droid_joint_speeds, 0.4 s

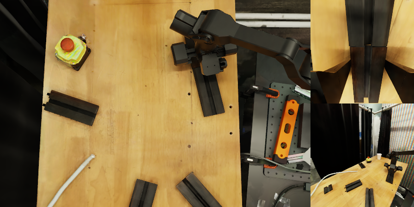R joints -20 129 110 -70 0 -131, 413 -155 17, 0 0 -100, 94 35 0, 59. Camera 501 217 1124, 3 -18 -98, -99 -14 0

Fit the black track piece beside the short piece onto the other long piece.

[0.00, 0.00, -0.01, 0.01, 0.00, -0.02, 0.00]
